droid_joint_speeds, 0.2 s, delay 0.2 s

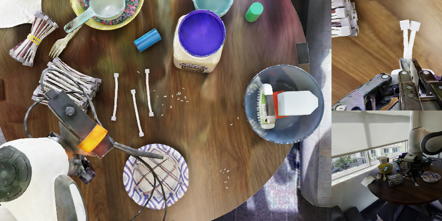R joints -8 7 25 -114 -4 120 -117, 553 151 59, 0 -1 -100, -69 -72 1, 8. Camera 614 -64 852, 5 3 -100, 0 -100 -3

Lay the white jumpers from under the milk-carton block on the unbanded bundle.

[0.01, 0.01, 0.00, 0.00, -0.01, 0.01, 0.01, 1.00]
